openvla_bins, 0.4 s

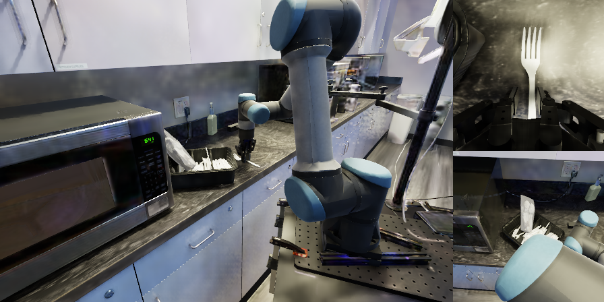R 94 33 1069, 2 91 40, 69 -31 66, 26. Camera 493, -2 -91 -41

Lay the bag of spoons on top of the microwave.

128 114 122 128 128 128 80
